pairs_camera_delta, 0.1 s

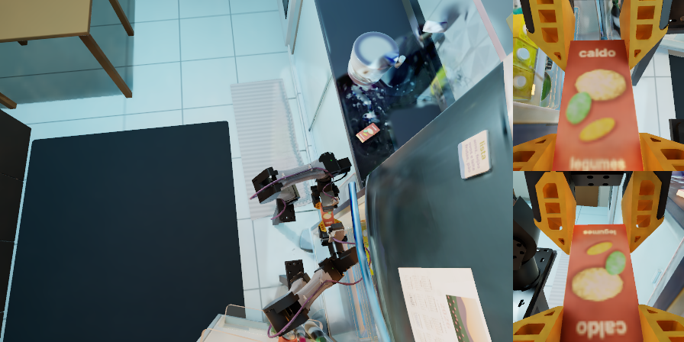R 297 211 1180, -12 -83 55, 99 -17 -4, 41. L 285 143 1188, 16 84 51, -99 16 4, 47. Camera 1248, 0 -31 -95

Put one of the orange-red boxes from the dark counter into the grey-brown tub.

R: position x=+0 y=+0 z=+0 rotation rx=+0.0 ry=+0.1 rz=+0.0 grip=-7 | L: position x=+0 y=+0 z=+0 rotation rx=+0.0 ry=+0.1 rz=+0.0 grip=-9
